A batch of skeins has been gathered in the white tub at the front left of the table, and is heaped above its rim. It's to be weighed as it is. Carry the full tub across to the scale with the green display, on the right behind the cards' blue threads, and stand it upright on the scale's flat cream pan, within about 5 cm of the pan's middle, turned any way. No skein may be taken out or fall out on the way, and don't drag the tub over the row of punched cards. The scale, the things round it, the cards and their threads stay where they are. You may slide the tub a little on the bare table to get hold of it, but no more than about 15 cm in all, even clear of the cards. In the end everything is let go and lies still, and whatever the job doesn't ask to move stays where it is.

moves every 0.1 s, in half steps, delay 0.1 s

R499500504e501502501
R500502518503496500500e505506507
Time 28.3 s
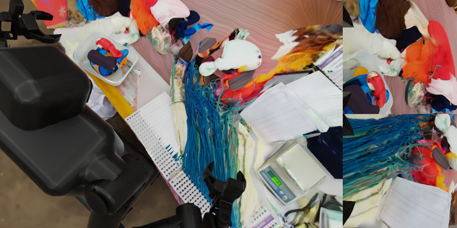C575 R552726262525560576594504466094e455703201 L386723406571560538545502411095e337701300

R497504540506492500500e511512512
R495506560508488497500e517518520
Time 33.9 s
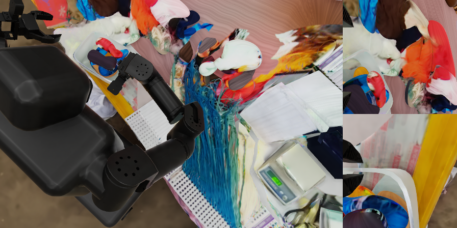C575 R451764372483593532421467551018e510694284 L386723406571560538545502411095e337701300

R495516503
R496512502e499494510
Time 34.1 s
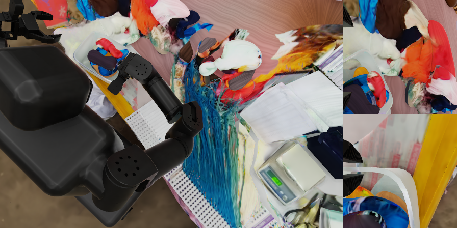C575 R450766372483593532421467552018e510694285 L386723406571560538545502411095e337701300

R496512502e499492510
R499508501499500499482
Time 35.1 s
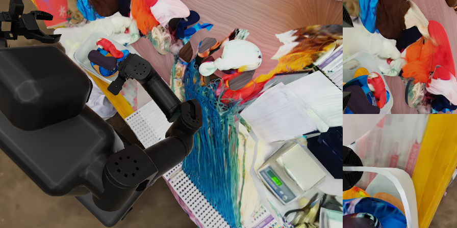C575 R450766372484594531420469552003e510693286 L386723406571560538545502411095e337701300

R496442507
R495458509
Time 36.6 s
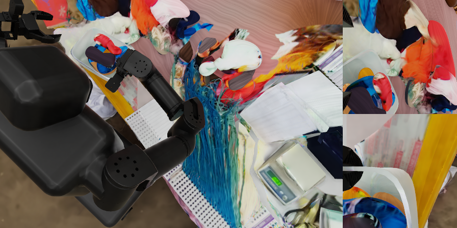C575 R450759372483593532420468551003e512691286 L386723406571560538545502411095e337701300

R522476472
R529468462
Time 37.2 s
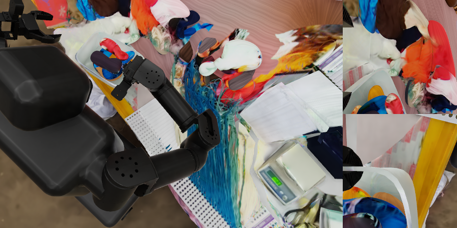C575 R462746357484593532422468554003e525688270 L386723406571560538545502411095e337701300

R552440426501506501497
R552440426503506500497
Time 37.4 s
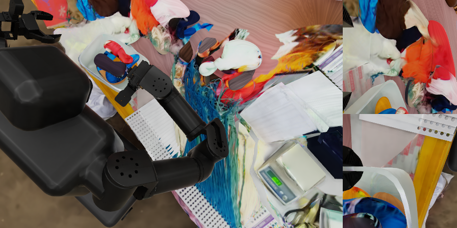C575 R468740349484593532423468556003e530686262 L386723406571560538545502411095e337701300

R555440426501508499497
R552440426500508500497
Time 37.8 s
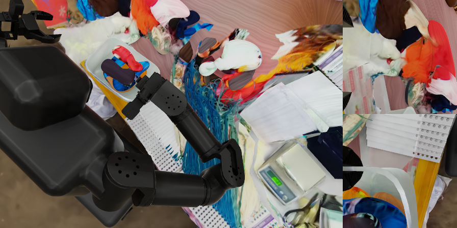C575 R479728334486593534427468560003e537677244 L386723406571560538545502411095e337701300

R557442427501510499497
R557440427501510499497
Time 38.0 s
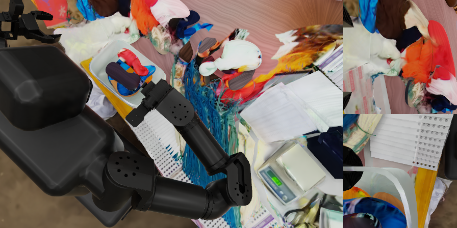C575 R485722326488593534429467563003e539670234 L386723406571560538545502411095e337701300

R557440427501510499497
R560440427500510497497
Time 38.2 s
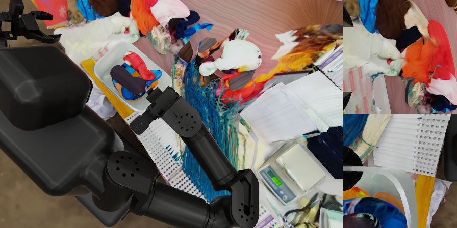C575 R491716318488593535432467565003e539661223 L386723406571560538545502411095e337701300

R561442429500510497497
R563442430501510499497
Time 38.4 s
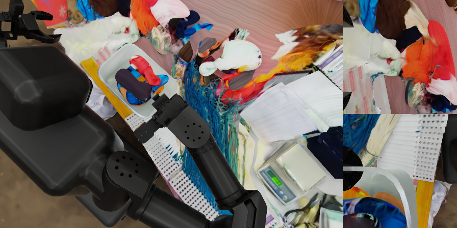C575 R496709311489593535434467567003e536651212 L386723406571560538545502411095e337701300

R564442428500512497497
R565440427501514496497
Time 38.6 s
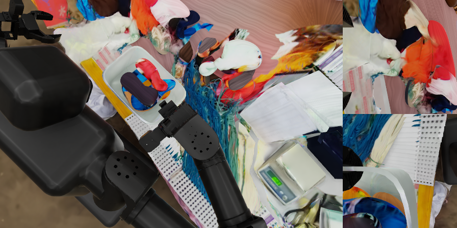C575 R502703303491593535436467570003e530640201 L386723406571560538545502411095e337701300

R562440427500512497497
R565442427500514497497
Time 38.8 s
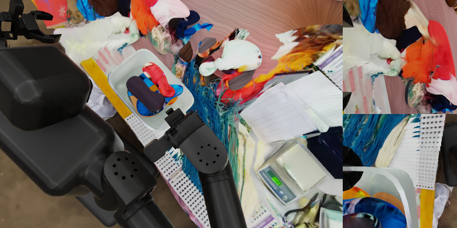C575 R508697295492593536439468572003e522631193 L386723406571560538545502411095e337701300

R565440430501514499497
R567440428500514497497
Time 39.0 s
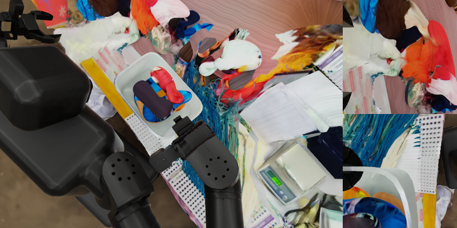C575 R513691287494593536441467574003e513625187 L386723406571560538545502411095e337701300

R564442431500514497497
R563442433501514499497
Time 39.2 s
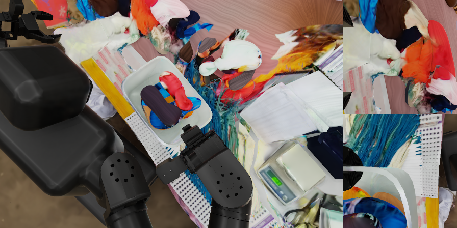C575 R520685280496593536444468577003e506622183 L386723406571560538545502411095e337701300

R553450443501512501497
R547458451500510500497
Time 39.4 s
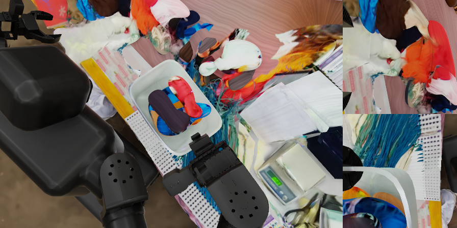C575 R525680274497593537447468579003e501620181 L386723406571560538545502411095e337701300

R533470463500508500497
R527478473501508499497
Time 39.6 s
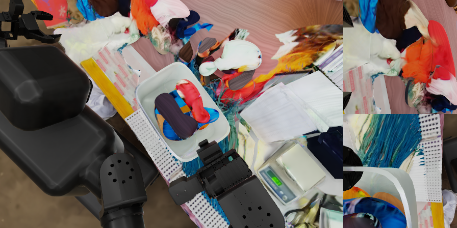C575 R528677270498593536449468580003e499619181 L386723406571560538545502411095e337701300

R515490486
R507498495
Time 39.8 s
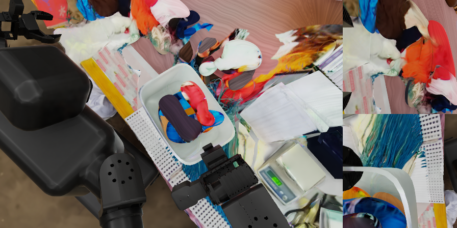C575 R530675268500593537450468580003e498619180 L386723406571560538545502411095e337701300

hold
hold
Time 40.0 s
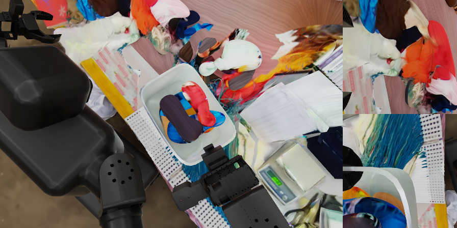C575 R530675268500593537450468580003e498619180 L386723406571560538545502411095e337701300

R507502498500504503497e503502500
R524508500501512501497e503506500
R548520503504524501497e503510497
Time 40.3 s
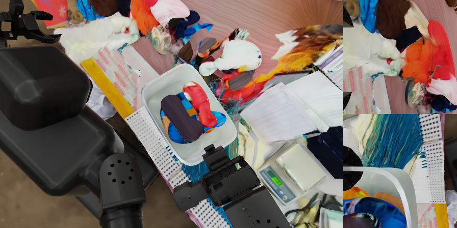C575 R532676268501593537453467582003e498619180 L386723406571560538545502411095e337701300

R572532497506536503497e504516496
R590542489506546505497e504522496
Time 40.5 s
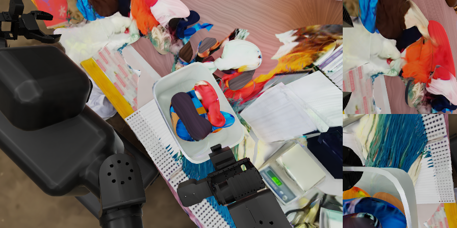C575 R539679268505592539464466587003e498621179 L386723406571560538545502411095e337701300

R605554478504552504497e505526494
R614566465504558501497e504528493
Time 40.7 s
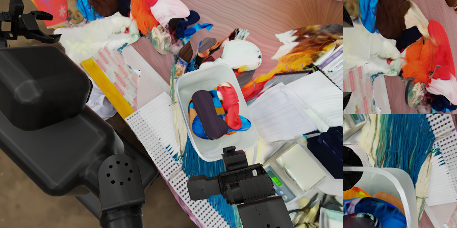C575 R547683267510592539477464590003e498623179 L386723406571560538545502411095e337701300

R619578448504562501497e501532493
R618588428500562500497e503534494
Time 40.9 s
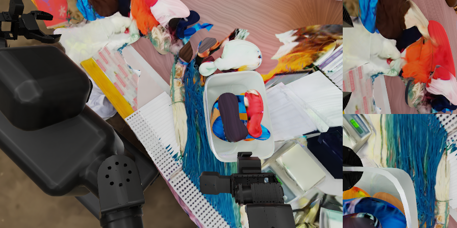C575 R563692261520591537503462592003e499626178 L386723406571560538545502411095e337701300

R611594412496562499497e504534496
R598596400494560497497e503532494
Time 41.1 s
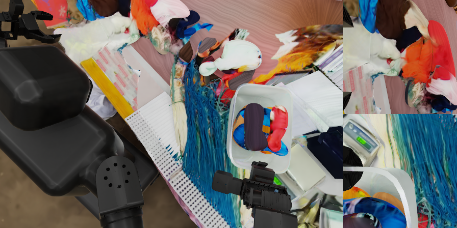C575 R575701252529591530524463590003e499630177 L386723406571560538545502411095e337701300

R583596389493556496497e501532496
R566592387490550496497e501530496
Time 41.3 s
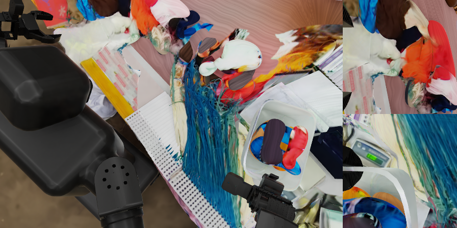C575 R585711241536591520542465584003e499633177 L386723406571560538545502411095e337701300

R551582392488544495497e501528499
R537568402490536494497e500524497
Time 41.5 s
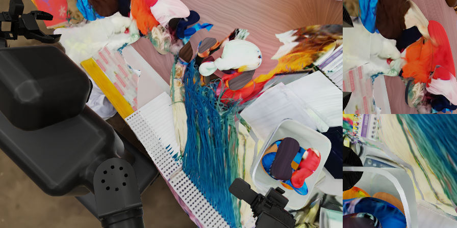C575 R590720229540591510555468577003e499636177 L386723406571560538545502411095e337701300

R525554415490530494497e500518497
R516540437491522495497e501514499
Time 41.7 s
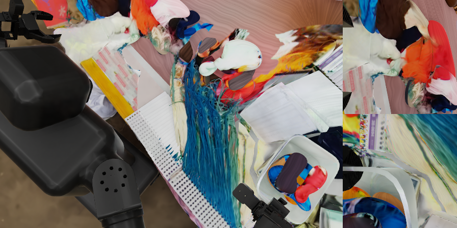C575 R593725220543590502563469571003e499638176 L386723406571560538545502411095e337701300

R508522464494512497497e503508500
R504508487e501504501
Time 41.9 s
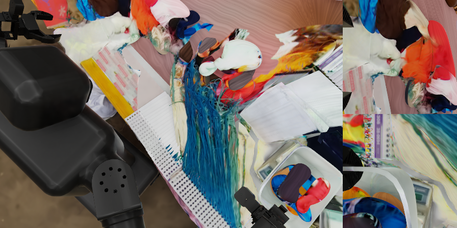C575 R594728216543590498566470569003e499639176 L386723406571560538545502411095e337701300

R503500497
hold
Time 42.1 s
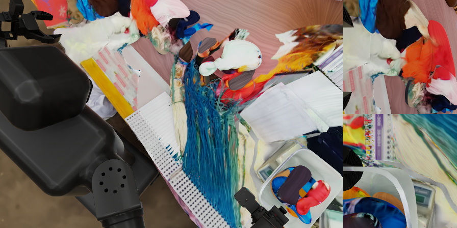C575 R594728215543590498566470569003e499639176 L386723406571560538545502411095e337701300

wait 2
R504498498
hold
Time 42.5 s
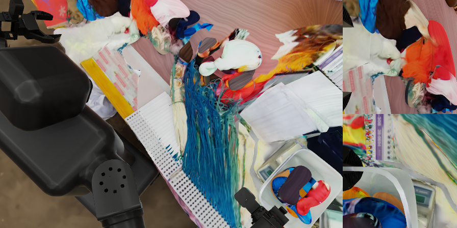C575 R594728215544590497566470569003e499639176 L386723406571560538545502411095e337701300

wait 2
R507498501e507496504
R525498509499500499497e528486514
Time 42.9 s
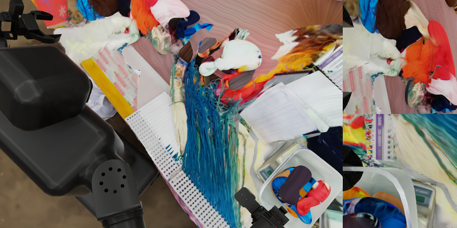C575 R595728215544590497566470569003e500638177 L386723406571560538545502411095e337701300

R545502519497502500497e554478530
R557512532497504500497e573478544
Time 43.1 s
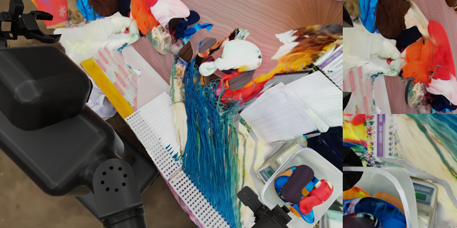C575 R599728217544590496567470569003e505637180 L386723406571560538545502411095e337701300

R558530543497506500497e582486555
R547552553500506503497e583502560
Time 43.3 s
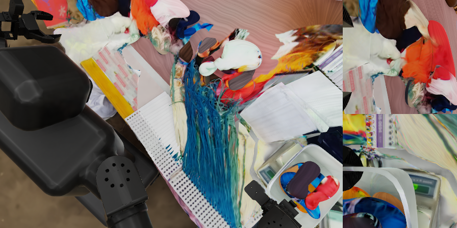C575 R605731222544590495568470567003e513635185 L386723406571560538545502411095e337701300

R530570556503508505497e574518561
R517576547503510508497e560530553
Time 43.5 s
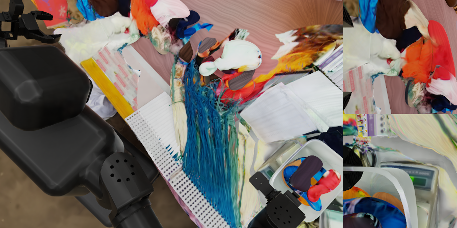C575 R609738229542591496570470565003e521637191 L386723406571560538545502411095e337701300

R505572534502508507497e542532543
R501546517502506504497e524522524
